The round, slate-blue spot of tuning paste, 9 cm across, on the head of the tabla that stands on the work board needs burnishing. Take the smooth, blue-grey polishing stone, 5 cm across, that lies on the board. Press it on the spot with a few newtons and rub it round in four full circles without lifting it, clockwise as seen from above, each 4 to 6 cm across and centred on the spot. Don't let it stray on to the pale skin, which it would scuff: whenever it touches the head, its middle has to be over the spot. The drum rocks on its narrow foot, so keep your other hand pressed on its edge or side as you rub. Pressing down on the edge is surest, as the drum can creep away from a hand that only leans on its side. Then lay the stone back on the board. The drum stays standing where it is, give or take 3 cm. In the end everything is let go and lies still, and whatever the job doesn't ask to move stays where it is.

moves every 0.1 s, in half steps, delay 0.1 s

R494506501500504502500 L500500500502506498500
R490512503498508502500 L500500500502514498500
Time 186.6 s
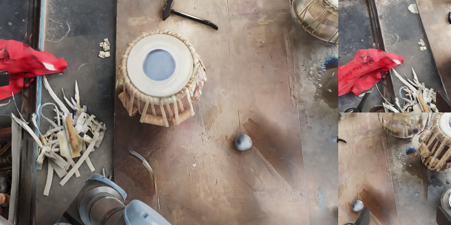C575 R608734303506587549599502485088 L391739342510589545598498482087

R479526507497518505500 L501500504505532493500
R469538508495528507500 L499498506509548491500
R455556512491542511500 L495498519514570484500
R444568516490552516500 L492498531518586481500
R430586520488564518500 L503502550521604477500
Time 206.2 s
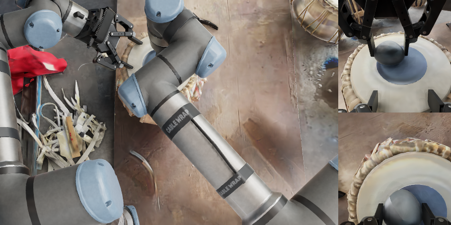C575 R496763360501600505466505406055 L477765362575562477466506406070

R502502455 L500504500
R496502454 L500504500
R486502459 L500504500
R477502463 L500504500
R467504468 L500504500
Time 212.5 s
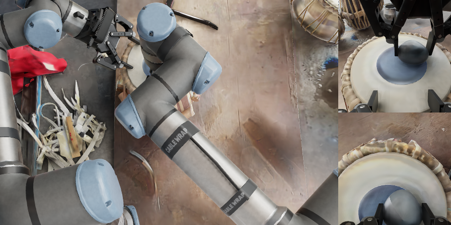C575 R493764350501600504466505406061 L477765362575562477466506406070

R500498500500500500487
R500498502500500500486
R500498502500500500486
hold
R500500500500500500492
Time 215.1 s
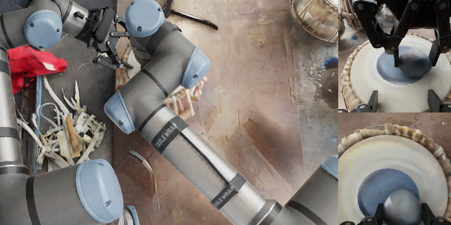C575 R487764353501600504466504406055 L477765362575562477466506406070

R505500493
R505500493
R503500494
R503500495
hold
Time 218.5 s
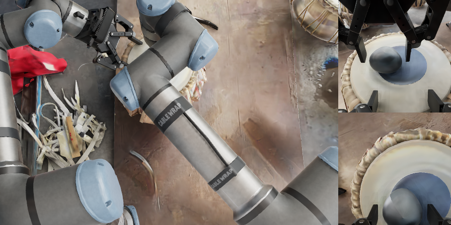C575 R492763363501600504466504406068 L477765362575562477466506406070

R500500500500500500486
hold
R502500500500500500493
hold
hold
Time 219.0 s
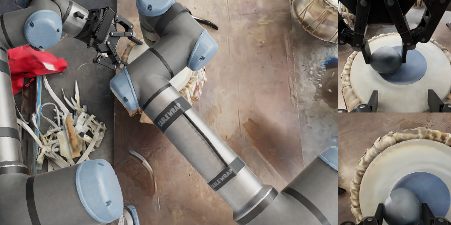C575 R492763363501600504466504406054 L477765362575562477466506406070

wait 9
R500502500
R500504500
hold
hold
hold
hold
hold
hold
hold
hold
R500500500500500500460
R500500500500500500460
R500500500500500500460
hold
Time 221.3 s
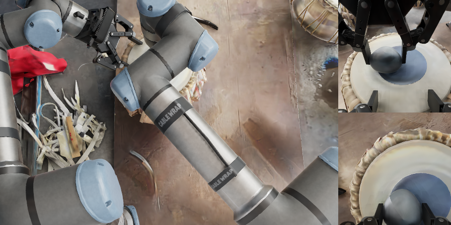C575 R493763363501600504466504406055 L477765362575562477466506406070

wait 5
R500498500
R500496500
R500496500500500500514
R500496500
R498496500
hold
hold
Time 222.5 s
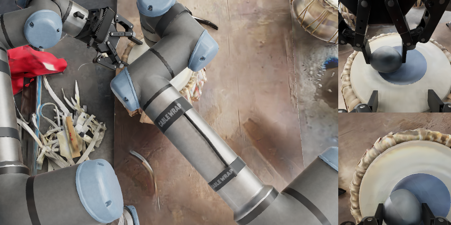C575 R493763363501600504466504406061 L477765362575562477466506406070

R498500500500500500487
R500500500500500500486
R500502500500500500486
R500502500500500500486
R500502500500500500492
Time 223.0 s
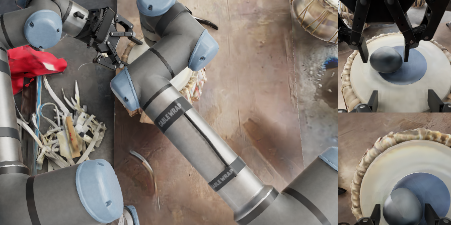C575 R493763363501600504466504406058 L477765362575562477466506406070

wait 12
R500498500
R500496500
hold
hold
hold
hold
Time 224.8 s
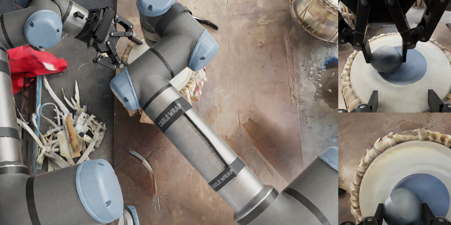C575 R493763363502600504466504406054 L477765362575562477466506406070

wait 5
R500504500
R500506498
R500506498
R502506498
R502504498500500500460
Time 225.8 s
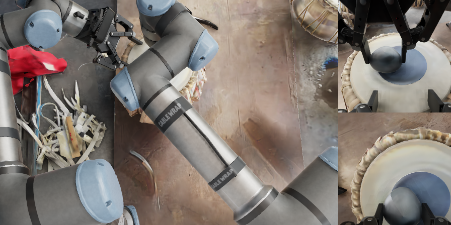C575 R492763363501600504466505406054 L477765362575562477466506406070

R502502498500500500460
R502500498500500500460
hold
hold
hold
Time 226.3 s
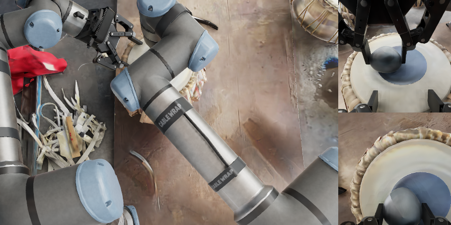C575 R492763363501600505466505406054 L477765362575562477466506406070

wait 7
R500498500
R498498500
hold
hold
hold
hold
hold
hold
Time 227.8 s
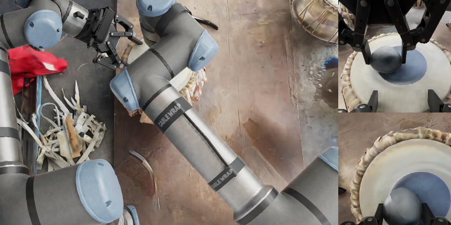C575 R492763363501600504466505406054 L477765362575562477466506406070

R511500494
R521500489
R532502481
R536500481
R531502474
R524502466
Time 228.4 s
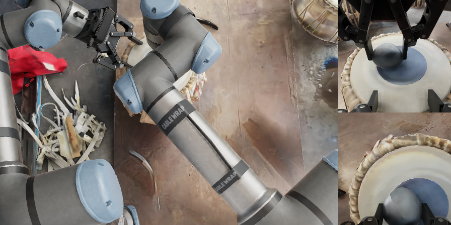C575 R495763361501600504466504406054 L477765362575562477466506406070

R519502459
R514502458
R502502455
R492504457
R482504458
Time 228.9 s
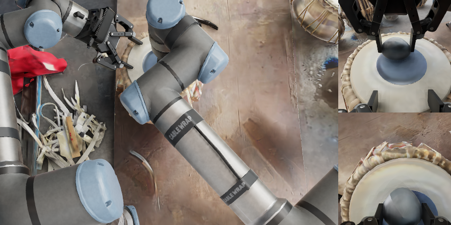C575 R497763356501600504466505406054 L477765362575562477466506406070

R478504461
R470504470
R463504479
R458504486
R458504492
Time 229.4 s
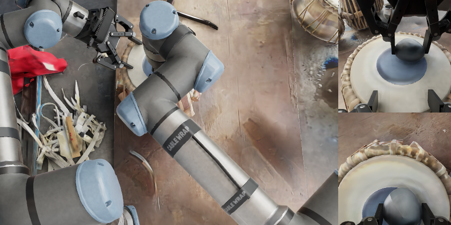C575 R494763351501600505466505406054 L477765362575562477466506406070

R458502504
R461502513
R463502521
R465502525
R476502532
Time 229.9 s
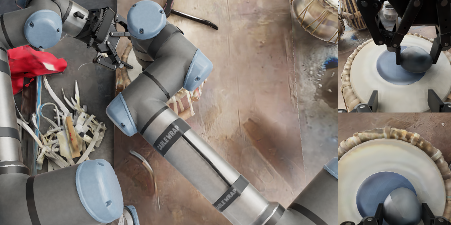C575 R487764352501600505466505406054 L477765362575562477466506406070

R485500538
R492500544
R498500545
R510500541
R519500538
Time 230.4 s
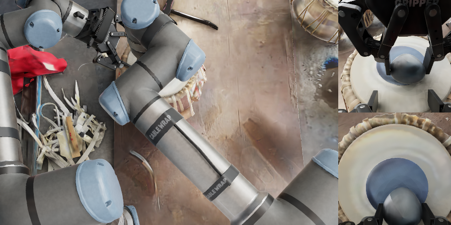C575 R485763357501600504466505406054 L477765362575562477466506406070

R529498536
R533498532
R538500523
R542500514
R547500506
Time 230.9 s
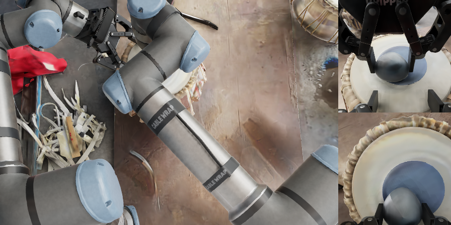C575 R488763362501600504466504406054 L477765362575562477466506406070

R546500500
R500500500
hold
R494500501
R492500501
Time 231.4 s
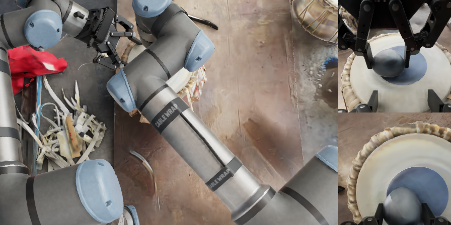C575 R490763362501600504466504406054 L477765362575562477466506406070

R494500501
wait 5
R504494499
R506488499
R512492500
R518498501
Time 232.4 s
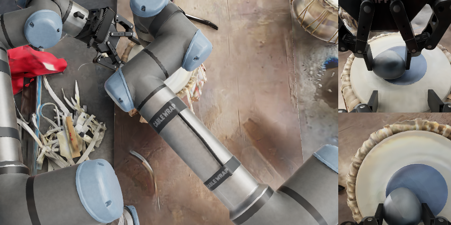C575 R489763363501600504466504406054 L477765362575562477466506406070

R516498502
R514500500
R508500501500500500514
R506498499
R504498499
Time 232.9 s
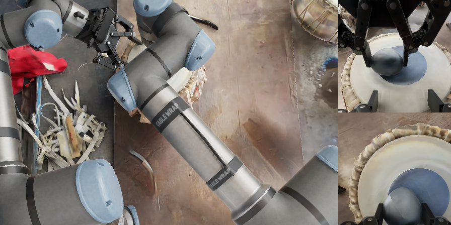C575 R491763363501600504466504406054 L477765362575562477466506406070

R504498499
hold
R502498500500500500486
R500500500500500500486
R500500500500500500486
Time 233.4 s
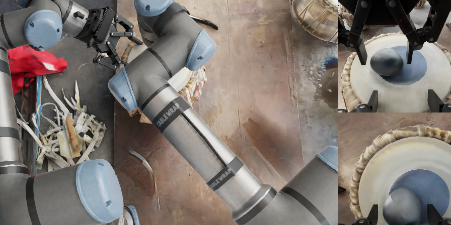C575 R491763363501600504466504406068 L477765362575562477466506406070

hold
R500500500500500500492
hold
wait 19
R500500500500500500507
R500500500500500500507
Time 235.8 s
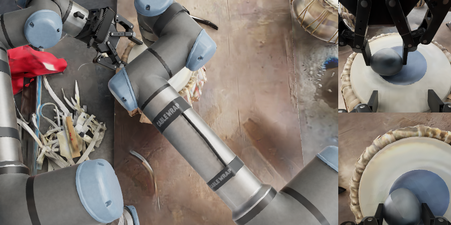C575 R491763363501600504466504406054 L477765362575562477466506406070

R500500500500500500507
R500500500500500500507
R500500500500500500505
hold
hold
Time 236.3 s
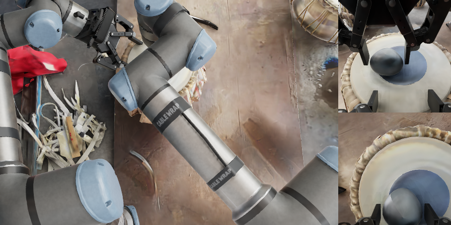C575 R491763363501600504466504406061 L477765362575562477466506406070

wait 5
R500504500
R500506500
R500506500
R500506500
R500504500500500500492
R500502500500500500492
R500502500500500500492
hold
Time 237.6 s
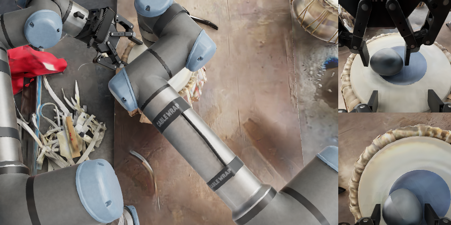C575 R491763363501600504466505406060 L477765362575562477466506406070

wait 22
R500504500
hold
hold
hold
hold
hold
hold
hold
hold
hold
hold
hold
hold
hold
hold
hold
hold
hold
R500498500
R500496500
R500496500
R500496500
R498496500
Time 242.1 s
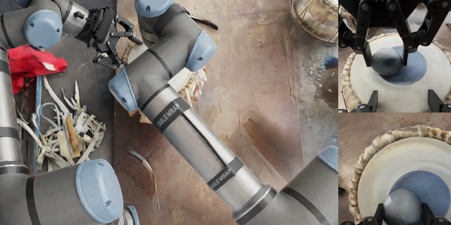C575 R492763363501600504466504406055 L477765362575562477466506406070

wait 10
R512502496
R523502493
R535504489
R541500486
R535500479
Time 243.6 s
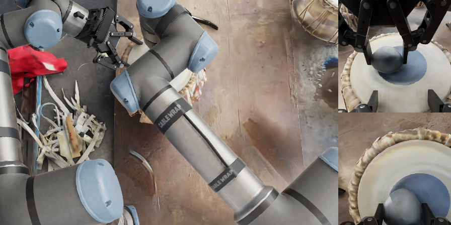C575 R493764362501600504466504406055 L477765362575562477466506406070

R530500470
R525502462
R521502459
R508502456
R498502456
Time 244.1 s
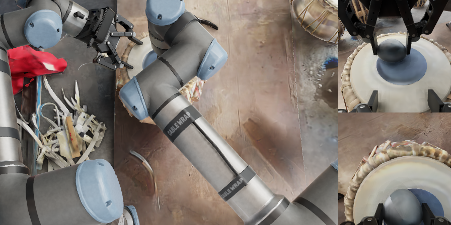C575 R497764358501600504466505406055 L477765362575562477466506406070

R488502455
R484502458
R473502465
R466502474
R461502479
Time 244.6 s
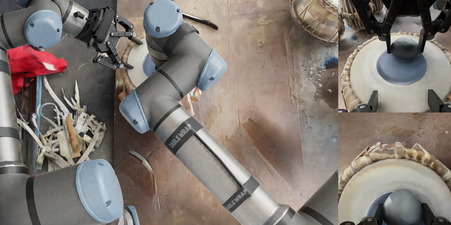C575 R496764352501600505466505406055 L477765362575562477466506406070

R460502485
R459502498
R459500508
R460500516
R462500519
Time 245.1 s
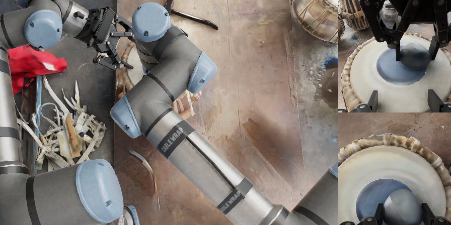C575 R490764350501600505466505406055 L477765362575562477466506406070

R470500528
R479500535
R485498540
R492498542
R504498542
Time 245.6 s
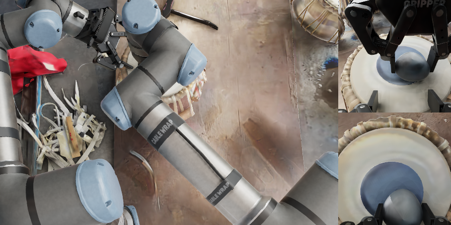C575 R485764355501600505466505406055 L477765362575562477466506406070

R514498541
R524498539
R527498537
R534498528
R541498519
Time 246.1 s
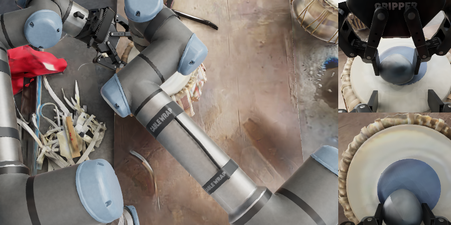C575 R487764361501600504466505406055 L477765362575562477466506406070

R546498512
R545498506
R546500494
R542500484
R541500474
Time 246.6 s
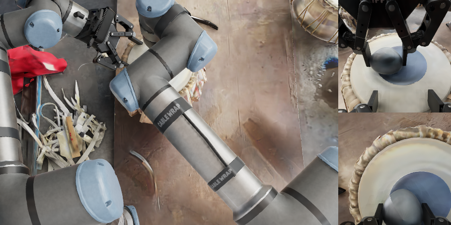C575 R493764363501600504466505406055 L477765362575562477466506406070

R536500471
R528500466
R519500461
R510500456
R504500455
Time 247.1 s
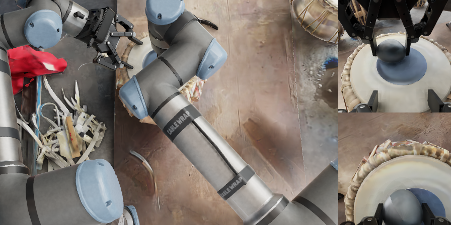C575 R497764358501600504466505406055 L477765362575562477466506406070

R492500457
R482500460
R475502463
R471500468
R465500479
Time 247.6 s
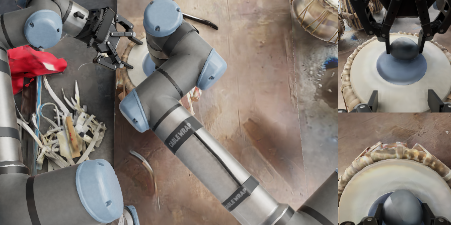C575 R496764352501600504466505406055 L477765362575562477466506406070

R460500487
R457500494
R458500500
R461500511
R465500521
